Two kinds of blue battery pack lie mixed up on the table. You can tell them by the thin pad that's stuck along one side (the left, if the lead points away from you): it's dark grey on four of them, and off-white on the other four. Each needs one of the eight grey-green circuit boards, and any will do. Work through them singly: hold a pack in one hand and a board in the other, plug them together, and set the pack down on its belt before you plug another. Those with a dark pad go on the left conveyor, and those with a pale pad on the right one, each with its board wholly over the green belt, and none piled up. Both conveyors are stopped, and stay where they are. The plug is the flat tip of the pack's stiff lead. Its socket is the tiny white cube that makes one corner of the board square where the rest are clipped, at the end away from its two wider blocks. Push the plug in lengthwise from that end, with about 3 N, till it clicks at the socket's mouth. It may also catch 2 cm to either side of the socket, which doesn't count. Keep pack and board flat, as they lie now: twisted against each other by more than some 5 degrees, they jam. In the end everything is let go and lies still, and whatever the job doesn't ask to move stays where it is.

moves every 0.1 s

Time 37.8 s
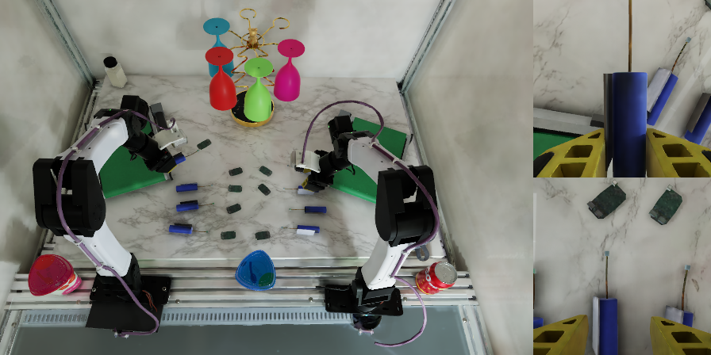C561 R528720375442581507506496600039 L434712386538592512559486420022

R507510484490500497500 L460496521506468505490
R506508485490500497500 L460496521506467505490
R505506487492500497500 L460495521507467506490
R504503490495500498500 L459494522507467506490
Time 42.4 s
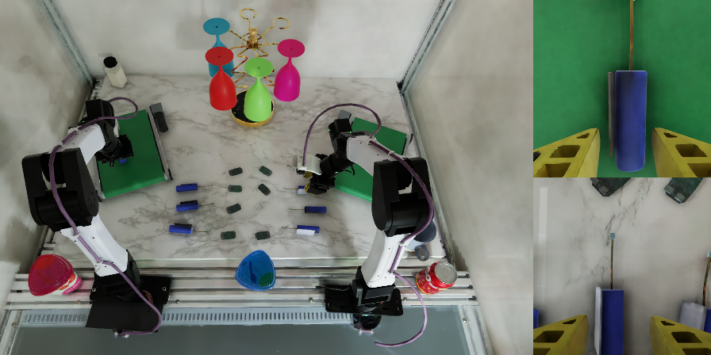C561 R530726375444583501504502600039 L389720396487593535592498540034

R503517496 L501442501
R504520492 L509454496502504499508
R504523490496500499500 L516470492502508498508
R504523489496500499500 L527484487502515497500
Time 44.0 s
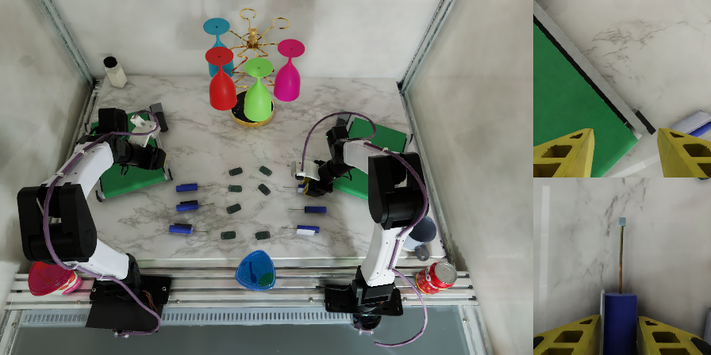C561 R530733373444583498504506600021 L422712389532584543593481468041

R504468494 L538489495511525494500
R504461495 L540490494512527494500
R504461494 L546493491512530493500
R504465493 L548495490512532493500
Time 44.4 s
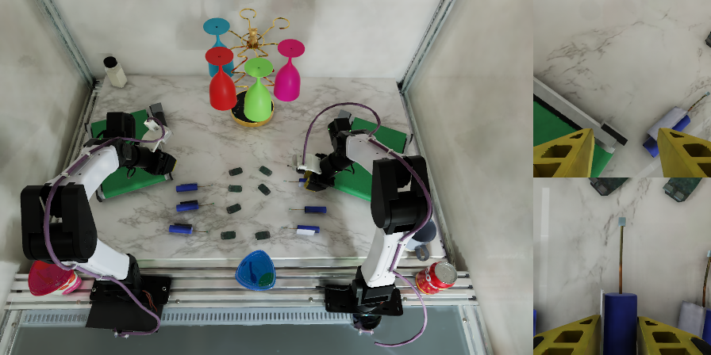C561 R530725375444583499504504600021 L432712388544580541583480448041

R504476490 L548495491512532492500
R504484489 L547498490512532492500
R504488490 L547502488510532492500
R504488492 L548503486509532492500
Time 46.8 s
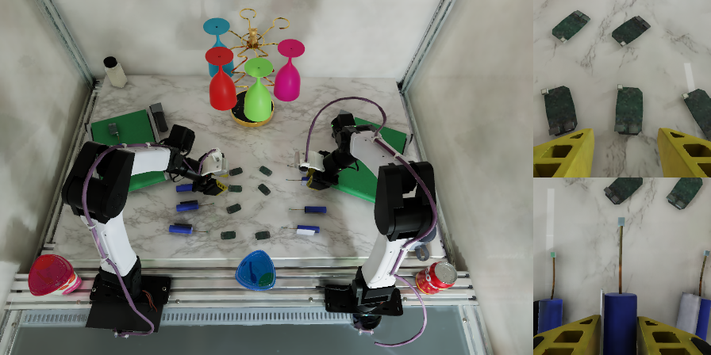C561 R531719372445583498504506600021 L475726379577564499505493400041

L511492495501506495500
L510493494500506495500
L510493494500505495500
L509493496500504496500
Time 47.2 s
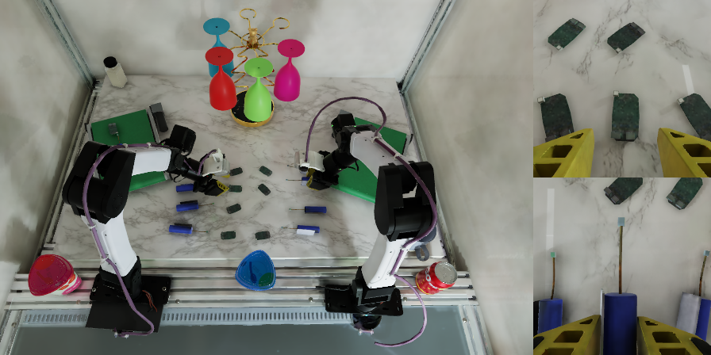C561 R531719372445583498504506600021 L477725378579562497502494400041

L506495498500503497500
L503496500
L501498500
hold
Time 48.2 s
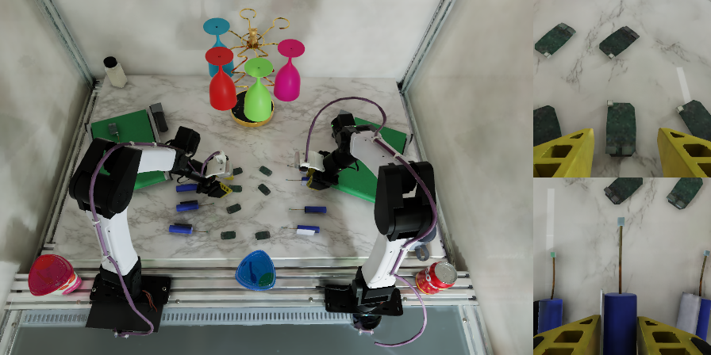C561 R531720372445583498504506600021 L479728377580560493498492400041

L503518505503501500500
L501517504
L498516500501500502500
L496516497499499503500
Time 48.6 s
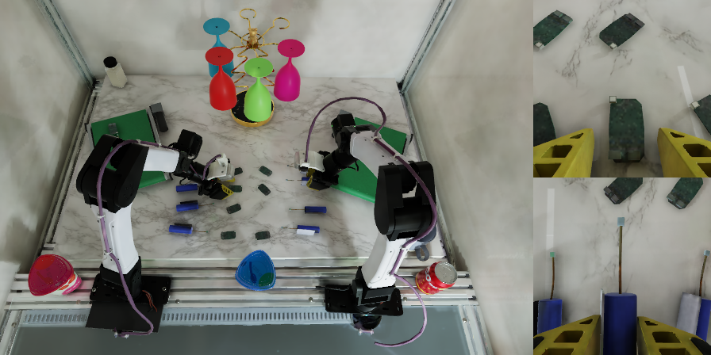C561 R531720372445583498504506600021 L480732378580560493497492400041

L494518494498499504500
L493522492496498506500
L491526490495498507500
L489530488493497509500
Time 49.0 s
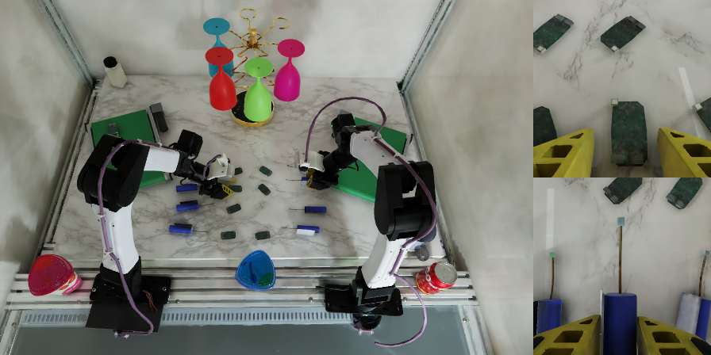C561 R531720372445583498504505600021 L480732378581559493496493400041

R500500499499499500490 L488530488493497510460
R501501499499497500490 L488530488493497510460
R502500498497495500490 L490520490494497508478
R503500495495493500490 L493510493497498505478
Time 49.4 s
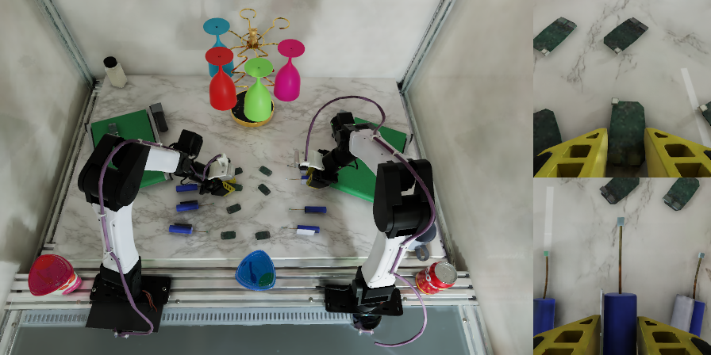C561 R531720374445583497501504600021 L481732379581558494496495400024

R505500492493492500490 L494499495498497504478
R506500488491491499490 L496487497499496503490
R506500485489491499490 L496473497499493503490
R505499483489490499490 L496458497499491503490
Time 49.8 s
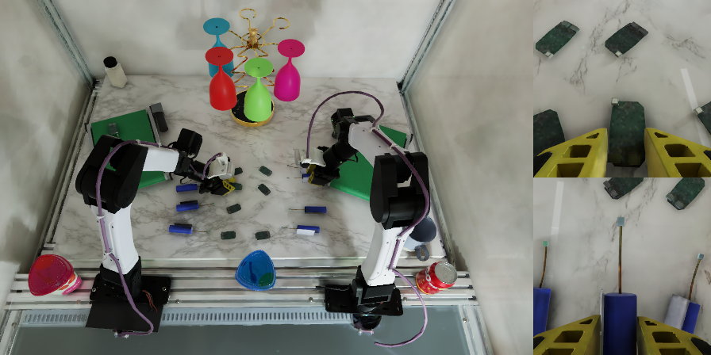C561 R532720375446584490493508600021 L481728379581558495498495400024

R505499482490493499490 L496464497499492503490
R505499481490493499490 L506473488497490503490
R505499482490493499490 L515482480496488504490
R505499484490494499490 L519485477496488503490
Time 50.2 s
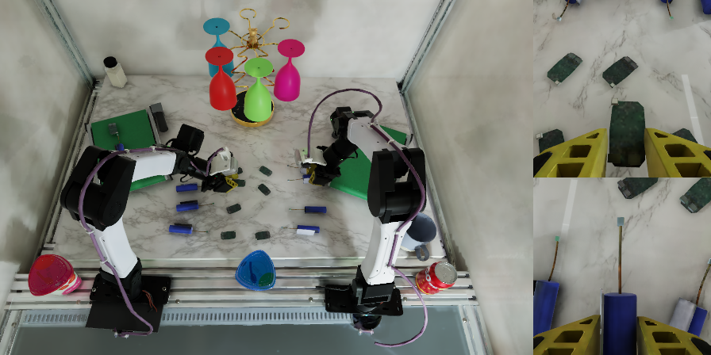C561 R533720374447583483487511598021 L485719374581559498502493400024

R502500483490494499490 L523486480499485502490
R500499481490494498490 L524489486501481501490
R498499480490494498490 L524494487502480501490
R497499481491495498490 L518493495503482500490
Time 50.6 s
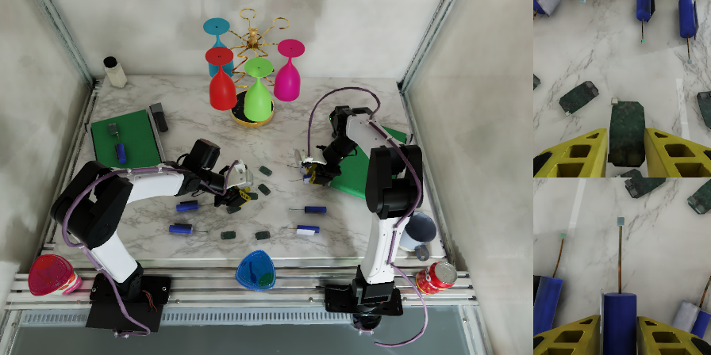C561 R533720374448583479483514598021 L494719364579562502510490401023

R495499481491496498490 L515490506504482498490
R492499480492497498490 L513489511505483498490
R490499481492497498490 L513489509505485498490
R491499481492498498490 L512490506505488497490
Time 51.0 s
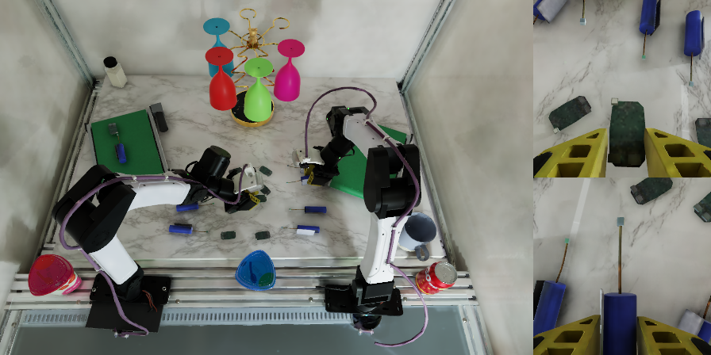C561 R531720373448582477480515597021 L499718363578562508518490402023

R493499482493499498490 L509490507505488497490
R494499483493499498490 L506491508505489497490
R494499483493500498490 L505492507505490498490
R494499483493500499490 L505492507505490498490
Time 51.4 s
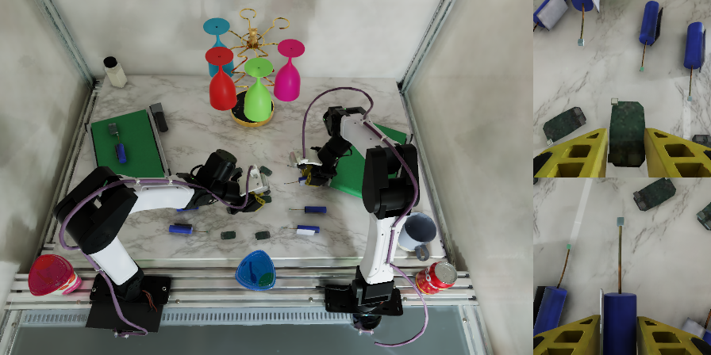C561 R530720372449582476479515597021 L502718362577562512522491403023

R494499483493500499490 L505493507504490498490
R495499484493500499490 L504493507504491497490
R495499484493500499490 L501493509504492497490
R496499484493500499490 L499493510505492497490
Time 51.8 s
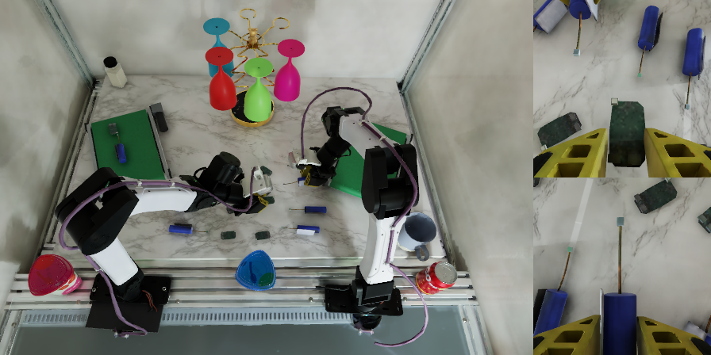C561 R529720372449582476479516596021 L504718361577562514524491403023

R496499484493501499490 L498494510505493498490
R497499484493501499490 L498494509504493498490
R497499484493500499490 L498495508504494498490
R498499485494500499490 L498494507504495498490
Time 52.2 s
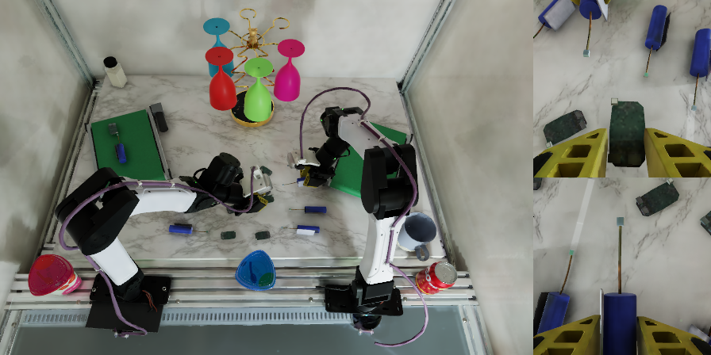C561 R529720371449582474479517596021 L503718362576562517528492404023

R499499487494500499490 L500493505504497498490
R500500490496501499490 L501491504503498497490
R501500493 L502492503502499498490
R500500496 L501495501
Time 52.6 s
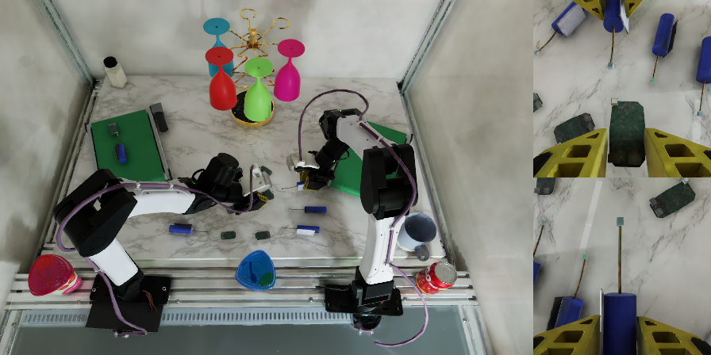C561 R529720368450582471480522595021 L503716364577560521531494405023

R500498499
R499497501
R500497501
R500497501
R500497501
R500497501
R500497501
R500497501
R500498501
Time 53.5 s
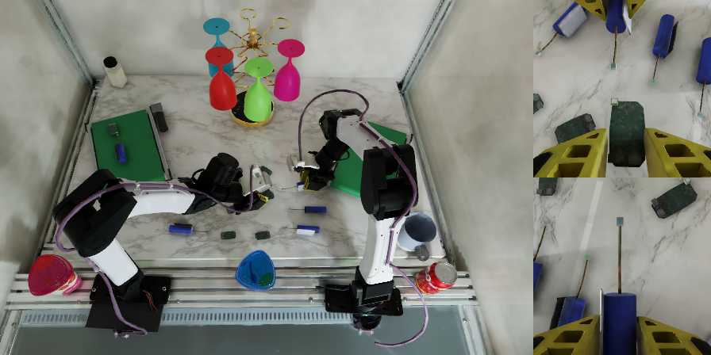C561 R528720368450582471480522595021 L503716364577560521531494405023

hold
hold
hold
hold
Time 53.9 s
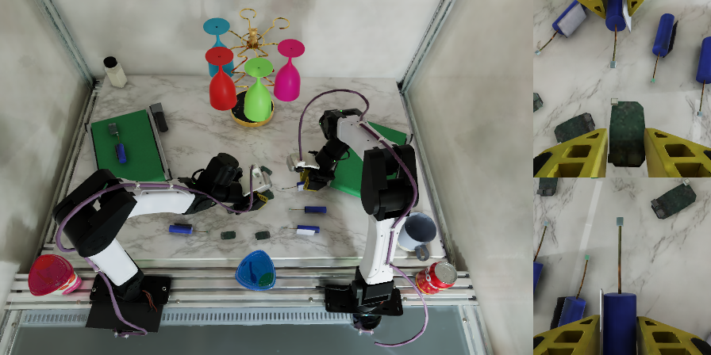C561 R528720368450582471480522596021 L503716364577560521531494405023

hold
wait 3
R499501501500499501490
R498501501501499502490
R496502500501499503490
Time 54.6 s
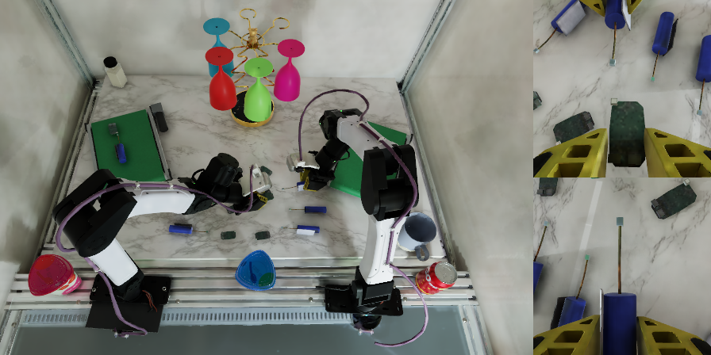C561 R529720368450582471480522595021 L503717363577561521531494405023

R495503500502499505490
R493503501503499506490
R491501504505498508490
R492499506506499507490
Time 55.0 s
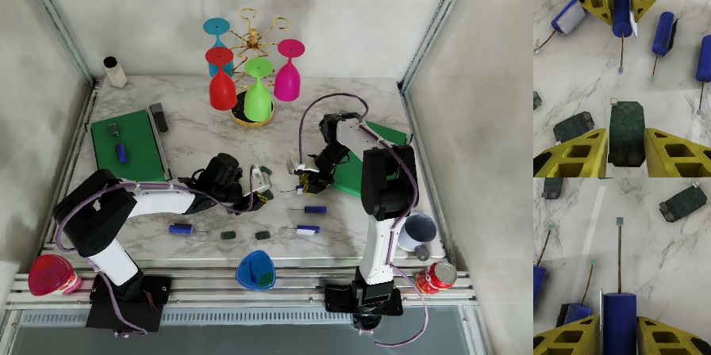C561 R528721366448580470479523595021 L503717363577561521531494405023

R494498507505499505490
R496498507505499504490
R496498507504499503490
R496498507504499503490
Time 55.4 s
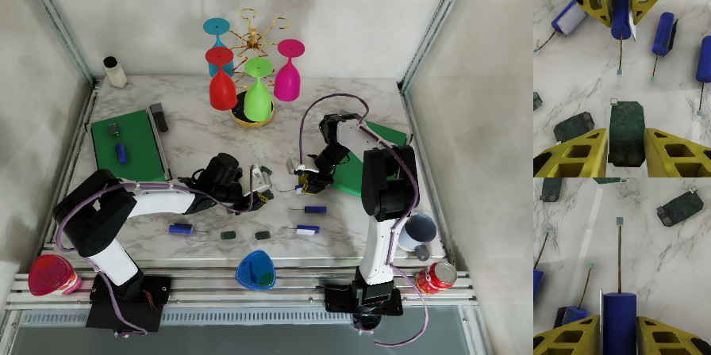C561 R527721366447579470479521595021 L503716363577561521531494405023

R497498506504499503490
R497498505503499503490
R498498504502499502490
R499499503
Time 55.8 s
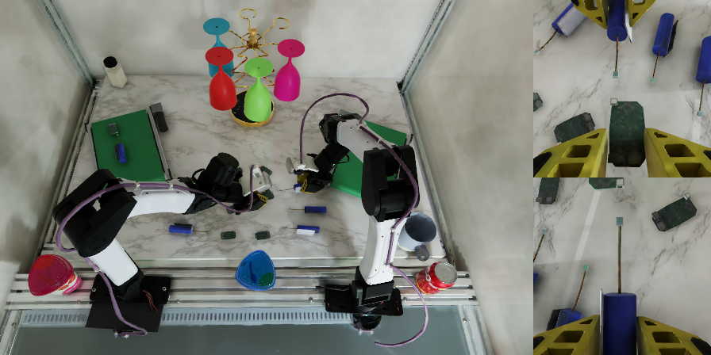C561 R526721367445579472477519596021 L503716364577560521531494405023

R500499502
R500499502
R500499502
R500499502
R500499502
R500499502
R500499502
hold
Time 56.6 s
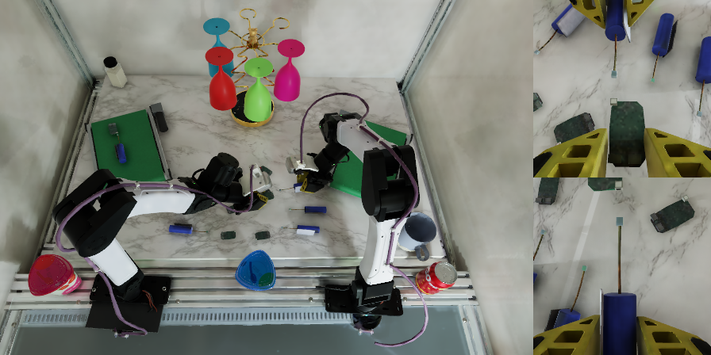C561 R526720367445579472477518596021 L503716364577560521531494405023

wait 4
R498501498500499500490
R495501496
R495501496
R492501495500497500490
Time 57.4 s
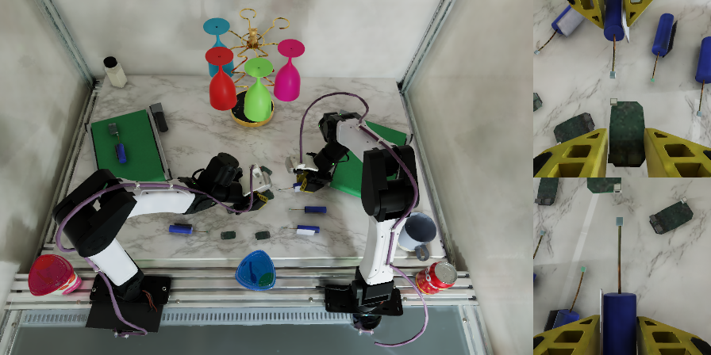C561 R526720367445579472476517596021 L503716364577560521531494405023

R491501494500497500490
R491501494500497500490
R491501495500500500490 L501499500501501499490
R490501496500503501490 L501498500
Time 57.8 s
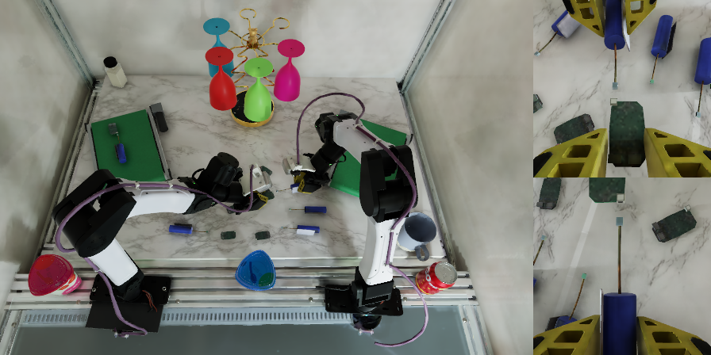C561 R524720366445579471474517595021 L504716363577560521530494405023

R492501496500503501490
R494501496499503501490
R494501497
R493501497
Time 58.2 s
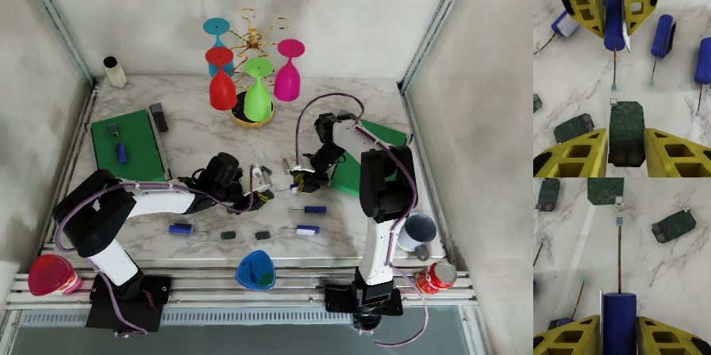C561 R524720366445579472475517595021 L503716363577560521530494405023

R493501497
R494501497
R494501497
R494500498 L501498501
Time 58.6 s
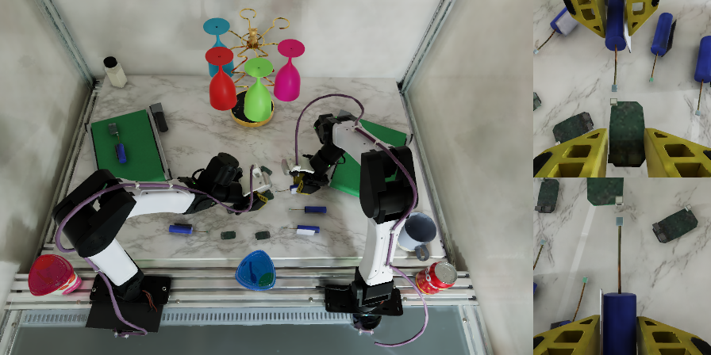C561 R523721366445579472477518596021 L503716363577561520530493405023

R495500499 L502498501
R495499500 L502497501
R496499499 L502497501
R496499499 L503497501
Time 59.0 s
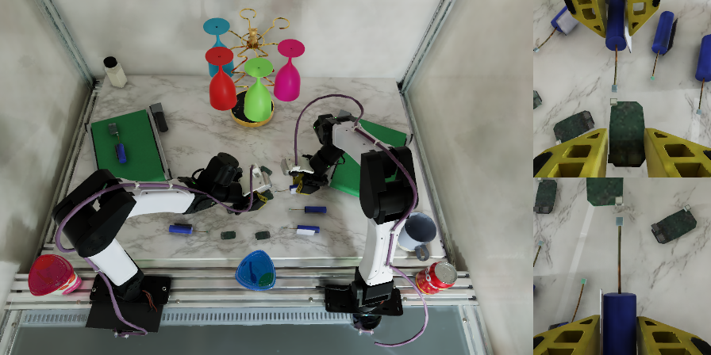C561 R523721366445579473478517596021 L503716363576561521531494405023

R496499499 L503497501
R491497497499499504490 L508490502503502496490
R485494495499499506490 L513483503505503493490
R480492492498498508490 L518476504507504490490
R475490491497498510490 L522470505509505488490
R474490490497498511490 L524468505509505487490
R471488489496497513490 L527464506510506486490
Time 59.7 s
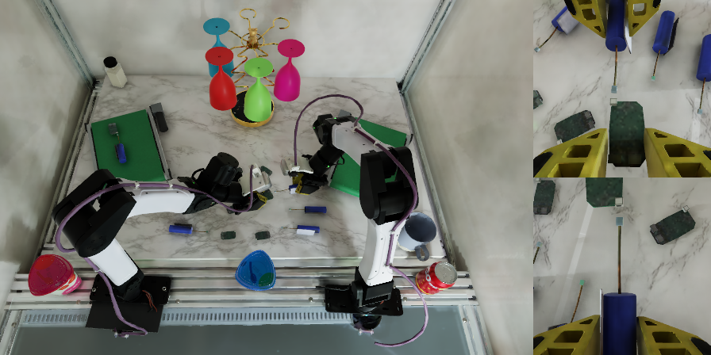C561 R523721366445579473478517596021 L503716364576561521531494405023

R468487488496497514490 L530460506511507484490
R466486487495497514490 L531458506512507483490
R465486487495497515490 L533456507513507483490
R463485486495497516490 L535453507513508482490
R462484486495496517490 L537450508514508480490
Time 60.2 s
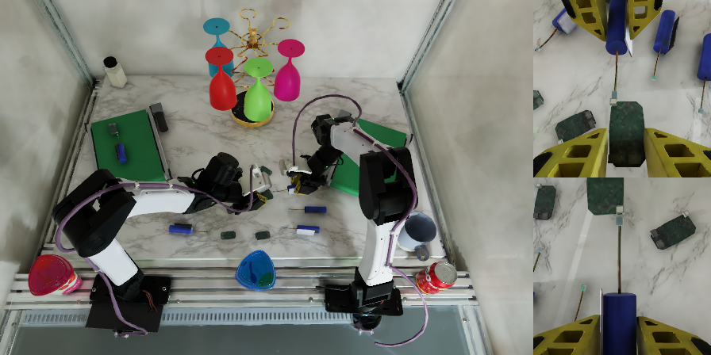C561 R522721366445579473478518596021 L503716364576561521531494405023

R463484486495496517490 L538448508514508480490
R463484486495496518490 L539447508514508479490
R463484486495496518490 L539447508514508479490
R463484486495496518490 L539447508514508479490
R463484486495496518490 L539447508514508479490
R463483486495496518490 L539447508514508479490
R463484486495496518490 L539447508514508479490
R463484486495496518490 L539447508514508479490
R463484486495496518490 L539447508514508479490
R463484486495496518490 L539447508514508479490
R473487490496497513490 L530459506510506484490
R483491494498498509490 L521472504507504488490
R490494496499498506490 L515480503505503491490
R499498499500499502490 L507492501501501496490
R509501502501500498490 L498504499498499500490
R509502503 L497505499498499501490
R509502502 L497505498498499500518
R508501502 L498504498498499500518
R508501502 L498505498498499500516
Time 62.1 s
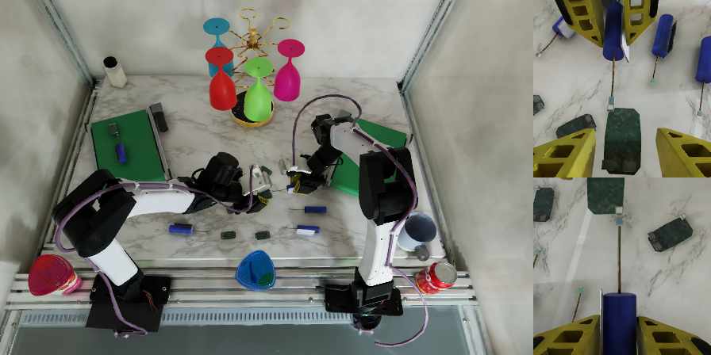C561 R521721366444578474478517596021 L503716364577560521529495405039

R510502501500499497490 L495507498497498502500
R511502500500499496490 L491501497497498503500
R511502500500499496490 L488494496497498503500
R518501501499499497490 L481482495497498503500
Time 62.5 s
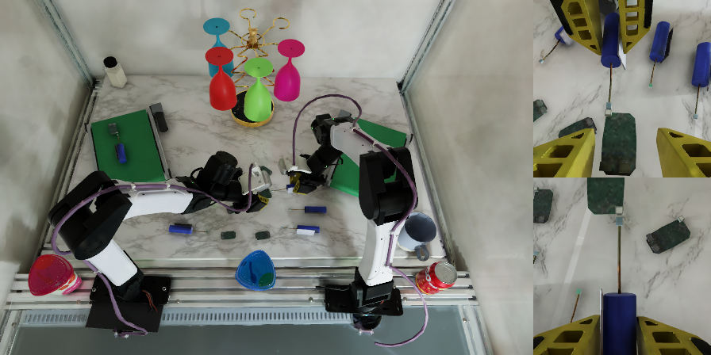C561 R521721366443578474478516596021 L503712363579558521529496404040

R525500502499499498490 L476475494496498504500
R532498505498505498490 L468488494495499508500
R535496507498511498490 L460503497494500511500
R531494506498514498490 L451519496492501515500
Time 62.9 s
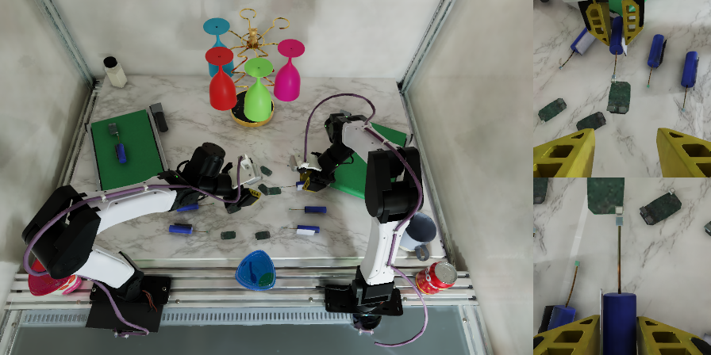C561 R528721369442578477483516597021 L498703363579557522529497404040

R526492503497516498490 L446526493491502518500
R522493501497517498490 L446525490492503518500
R519495502496518498490 L446523488492505517500
R519496505497519499490 L446522488492505517500
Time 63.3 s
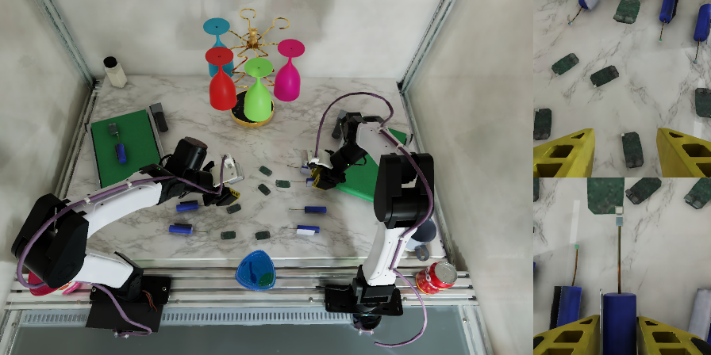C561 R535717370440578486499517599021 L482707364570568520529498404040

R518496508498520499490 L445521487492506517500
R514497507498516500490 L457517486493505514500
R513497508499516500490 L457515484492506513500
R514497509499517500490 L455515484492506513500
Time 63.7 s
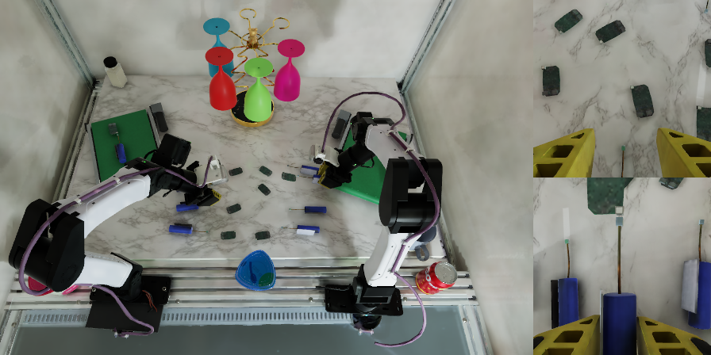C561 R539716372439579494515519597021 L469710364563576517526500403040

R517496509499519500490 L448516486491505514500
R514496509499516501490 L458514484491505512500
R516495510499518501490 L459518481491506512500
R518495511499521501490 L458523480490506512500
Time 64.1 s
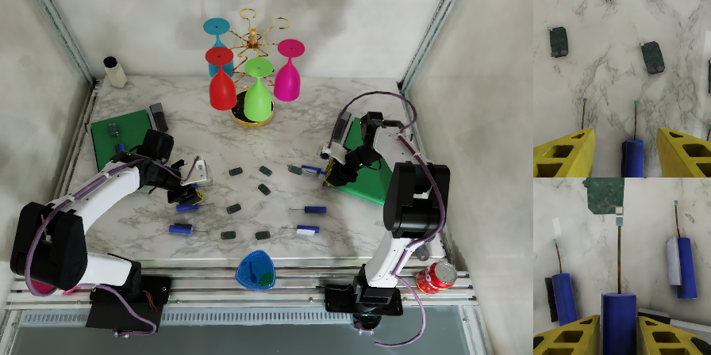C561 R544714375439579503530520593021 L458711365557581515523502403040

R517495509499519501490 L462523481490504511500
R520493512500522501490 L467527481489504510500
R522492514500525501490 L472532480489503509500
R526493515499528501490 L474533480488502508500
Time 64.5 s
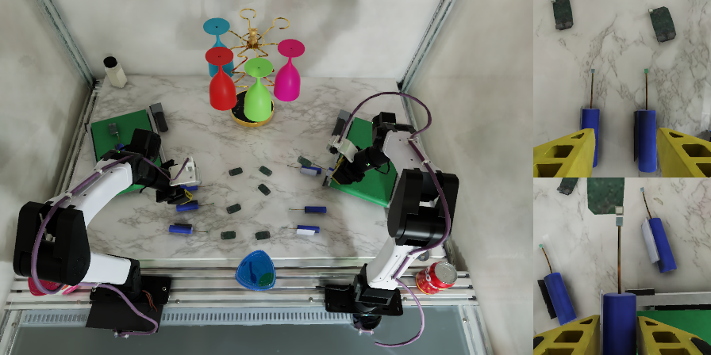C561 R549711377440579514549521585021 L450714366553583516520505402040

R529493517500530500490 L477532478487501507500
R532498518500530500490 L484529476487501506500
R534502518499531499490 L488526475486500506500
R537505519499531498490 L489523475487500505500
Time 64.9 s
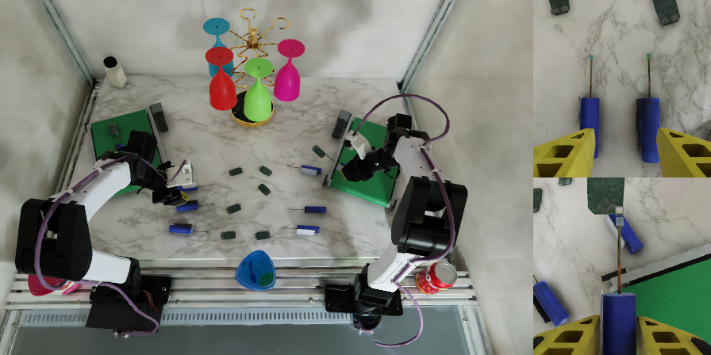C561 R557710381445579528570525567021 L448716366552584515519506402040

R539505521500532497490 L490522476487499505500
R540504521501532497490 L490522476486499505500
R541503521501532497490 L490522476486499505500
R542503522502532497490 L491518480488499504500
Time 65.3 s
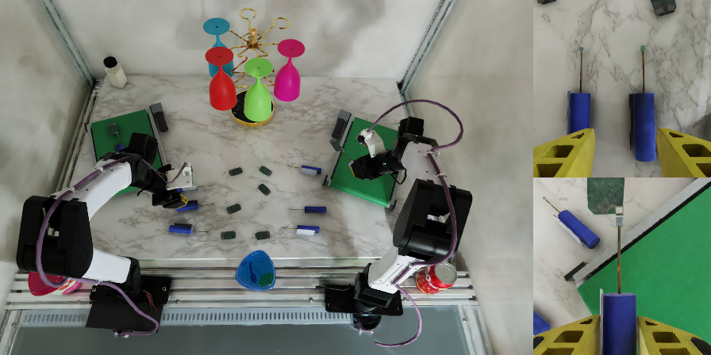C561 R567711385455580540586527544021 L447719364550586511519502402040

R542503522502532496490 L493512483491499503500
R543503522502532496490 L496505489494500502500
R544502522502533496490 L498502493497500501500
R545501522502533495490 L500501497
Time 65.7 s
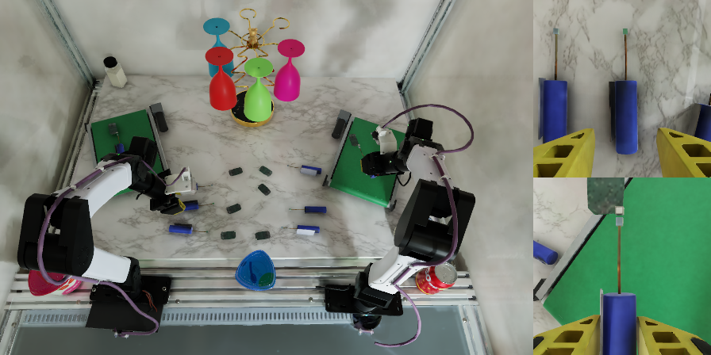C561 R577713390468581548595527517021 L445722360548587506519496402040

R546501522502534495490
R547502522502534495490
R548503522502534495490
R549507522502534495490
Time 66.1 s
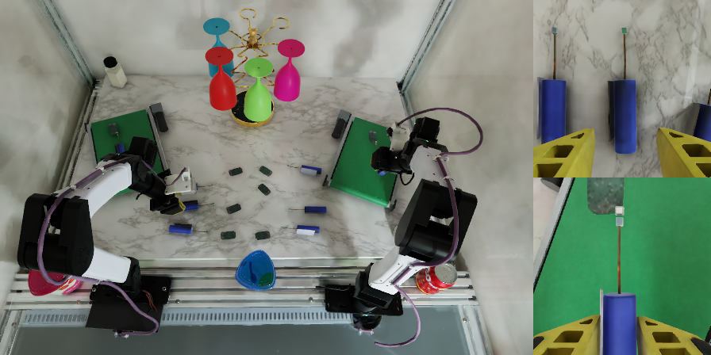C561 R587713393484583554596526489021 L445722360548588506519496402040

R547510521502532495490
R540511520502526495490
R532514518502520495490
R526515516503516495490
